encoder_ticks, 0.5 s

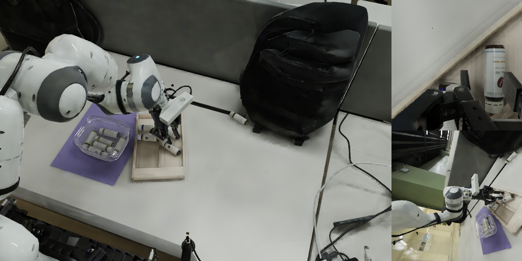R joints -5 40 -5 -108 -24 144 -61, 594 -163 61, -8 -32 -94, -95 32 -2, 39. Camera -114 -504 1147, 56 20 -80, 33 -94 0
1988,2508,1987,816,1770,3688,1351,39

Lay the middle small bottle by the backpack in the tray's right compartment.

1975,2389,2008,766,1783,3603,1316,39
